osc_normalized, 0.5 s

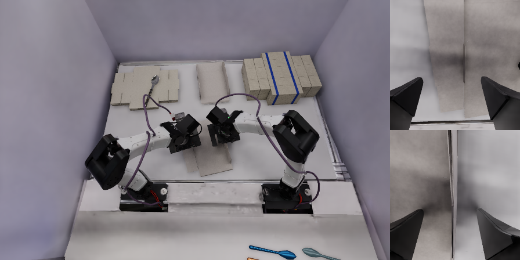R 236 -50 18, 29 7 -95, 25 -97 1, 76. L 201 122 51, 40 -6 -91, 22 -96 16, 86. Camera -195 47 964, 46 4 -88, 1 -100 -4

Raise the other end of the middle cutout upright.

[0.000, 0.000, 0.000, 0.000, 0.000, 0.000, -0.76, 0.006, -0.019, -0.091, 0.005, -0.006, -0.006, -0.98]
